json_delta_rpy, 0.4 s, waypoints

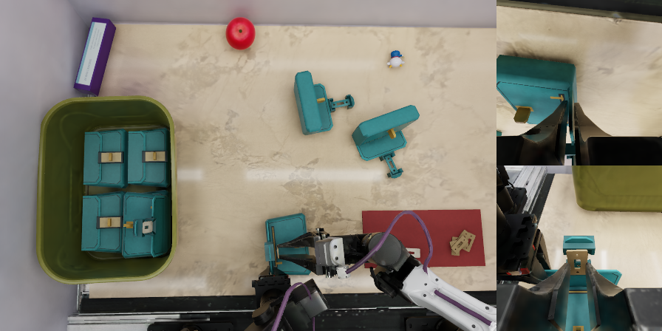R 209 98 133, -7 99 -11, 100 7 0, 20. L 152 116 65, 7 -9 -99, -7 99 -9, 3. Camera 307 199 870, 12 -4 -99, -1 -100 4

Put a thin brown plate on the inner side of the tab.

{"right": {"position": {"x": 1.4, "y": 5.5, "z": -10.1}, "rotation": {"roll": -1.0, "pitch": 1.1, "yaw": -0.1}, "grip": 0.00}, "left": {"position": {"x": 0.0, "y": -0.1, "z": 0.0}, "rotation": {"roll": -0.1, "pitch": 0.0, "yaw": 0.0}, "grip": 0.00}}
